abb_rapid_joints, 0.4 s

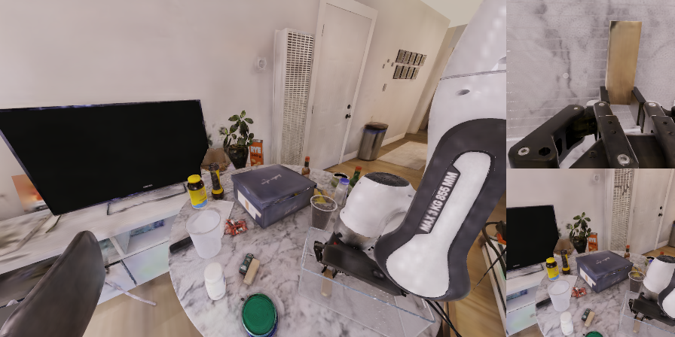R joints 23 29 6 -150 30 189 67, 392 167 22, 13 5 -99, 93 35 14, 25. Camera 331 530 527, 65 -61 -44, -69 -72 -3
MoveAbsJ [23.0,28.7,6.2,-150.1,30.4,189.2,66.8], vmax, fine, tool0;
g_MoveTo 25.1;

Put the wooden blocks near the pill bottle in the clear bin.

MoveAbsJ [24.8,26.0,4.7,-151.3,31.0,187.4,66.9], vmax, fine, tool0;
g_MoveTo 40.4;
